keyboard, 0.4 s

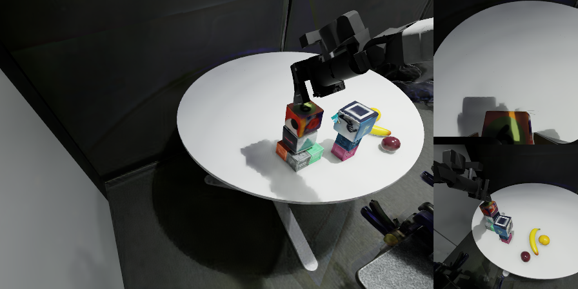R 220 407 553, -29 67 69, 92 0 39, 74. Camera 654, -6 72 70, 100 9 0

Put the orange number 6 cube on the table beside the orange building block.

> f12
